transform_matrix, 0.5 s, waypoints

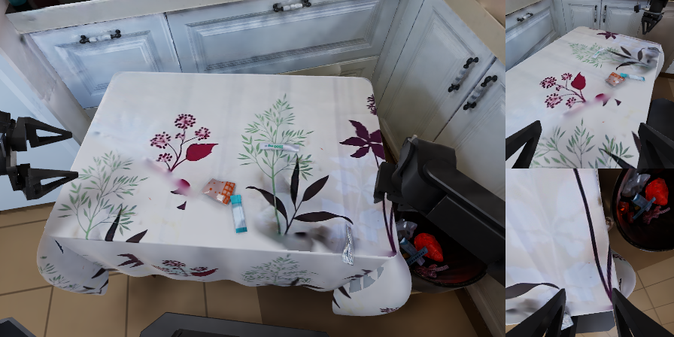R 528 -308 61, 1 5 -100, -22 -97 -5, 48. L 502 333 195, 46 -79 -42, -87 -50 0, 99. Base. Camera 209 -78 677, 52 9 -85, 12 -99 -4
right matrix: 0.975 -0.223 0.008 0.528 -0.224 -0.973 0.052 -0.308 -0.003 -0.053 -0.999 0.061; gripper: 0.048
left matrix: 0.205 -0.865 0.457 0.502 -0.362 -0.501 -0.786 0.333 0.909 -0.004 -0.416 0.195; gripper: 0.099
base: 0.000 0.000 0.000

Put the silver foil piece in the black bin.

right matrix: 0.998 -0.061 0.001 0.450 -0.061 -0.998 -0.006 -0.233 0.001 0.006 -1.000 0.057
left matrix: 0.204 -0.866 0.457 0.502 -0.362 -0.501 -0.786 0.333 0.910 -0.005 -0.415 0.195
